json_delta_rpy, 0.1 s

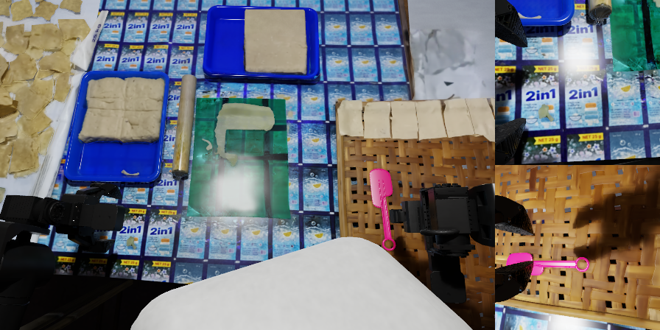R 268 -335 154, 17 -25 -95, 5 97 -24, 36. L 299 319 61, 8 -24 -97, -99 13 -12, 92. Camera 155 17 871, 32 -1 -95, -4 -100 0

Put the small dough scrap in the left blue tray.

{"left": {"position": {"x": -12.4, "y": -1.3, "z": -8.1}, "rotation": {"roll": 1.0, "pitch": 1.3, "yaw": -3.3}}}
